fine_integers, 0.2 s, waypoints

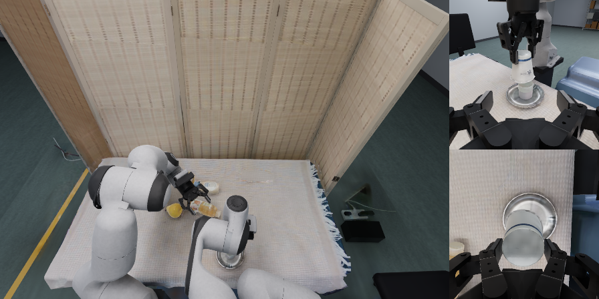R 240 -111 161, 2 1 -100, -100 2 -2, 55. L 374 27 179, -67 -68 -30, -71 71 0, 85. Camera -125 -69 1141, 67 0 -74, 3 -100 3
24046,-11144,16144,-21828,22283,-23,5516,37415,2722,17877,7346,-17697,5377,8487

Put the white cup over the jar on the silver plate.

22796,-11574,15533,-21667,22699,47,5502,37415,2719,17879,7348,-17695,5358,8500
